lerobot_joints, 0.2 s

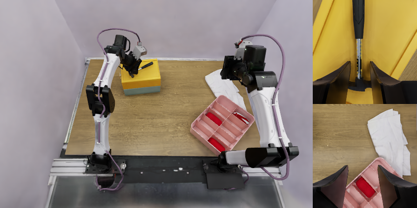R joints 2 78 93 -50 1 0, 367 -289 340, 81 3 -58, 4 -100 0, 50. L joints -8 134 135 -61 29 40, 526 165 164, 36 -53 -77, -84 -55 -1, 30. Camera -156 50 961, 49 -1 -87, 0 -100 1
{"right_j1.pos": 2.2, "right_j2.pos": 78.0, "right_j3.pos": 93.0, "right_j4.pos": -50.1, "right_j5.pos": 0.5, "right_j6.pos": -0.3, "right_grip.pos": 58, "left_j1.pos": -8.2, "left_j2.pos": 134.2, "left_j3.pos": 135.0, "left_j4.pos": -61.1, "left_j5.pos": 28.5, "left_j6.pos": 40.3, "left_grip.pos": 35}

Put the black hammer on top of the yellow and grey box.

{"right_j1.pos": 2.2, "right_j2.pos": 78.0, "right_j3.pos": 93.0, "right_j4.pos": -50.1, "right_j5.pos": 0.5, "right_j6.pos": -0.3, "right_grip.pos": 58, "left_j1.pos": -8.1, "left_j2.pos": 133.7, "left_j3.pos": 134.9, "left_j4.pos": -61.2, "left_j5.pos": 28.5, "left_j6.pos": 40.3, "left_grip.pos": 37}
